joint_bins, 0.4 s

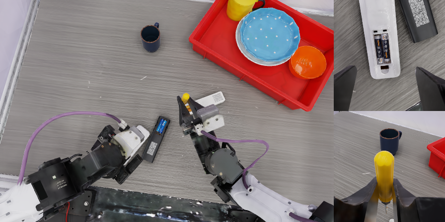R joints 50 94 25 73 20 -1, 314 -24 170, 87 49 6, 50 -87 0, 15. L joints -52 59 29 -26 -8 -12, 156 131 66, 45 -36 -82, -62 -79 0, 76. Camera 145 1 756, 22 2 -98, 13 -99 0

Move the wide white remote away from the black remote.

128 128 129 128 128 128 0 123 122 125 115 123 119 219
